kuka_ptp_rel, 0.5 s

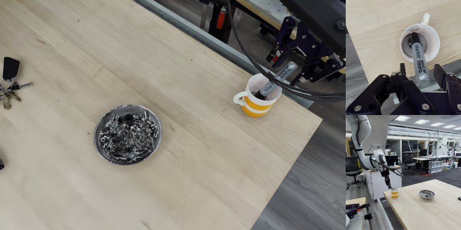R joints 36 3 -1 -153 -37 163 -97, 367 251 108, 25 -7 -97, -24 -97 0, 51. Camera 759 337 548, -30 -35 -89, -75 66 -1

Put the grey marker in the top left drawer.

GRIP(0.4)
